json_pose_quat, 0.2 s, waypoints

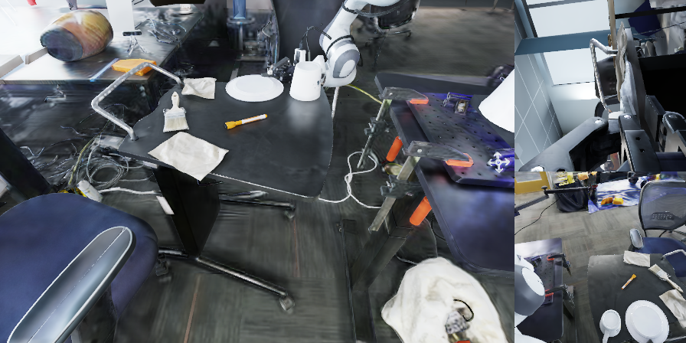R 524 -394 0, 93 37 8, 3 13 -99, 17. Camera 438 463 377, 10 -71 -70, -99 -13 -1
{"arm": {"position": [0.524, -0.394, 0.000], "rotation": [0.629, -0.540, 0.412, -0.378], "gripper": 0.017}}

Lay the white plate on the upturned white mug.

{"arm": {"position": [0.524, -0.393, 0.001], "rotation": [0.629, -0.542, 0.411, -0.377], "gripper": 0.000}}
